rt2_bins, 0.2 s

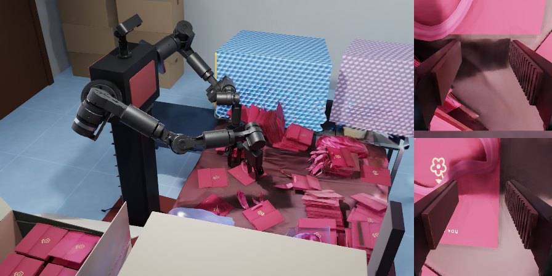R 556 24 32, 0 33 -95, 82 -53 -19, 47. L 436 95 26, 0 -1 -100, -55 -84 0, 49. Camera 866 -1473 1280, -28 77 -56, 94 34 0

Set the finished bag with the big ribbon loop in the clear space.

0 128 128 126 128 128 128 111 128 128 126 128 128 128 105
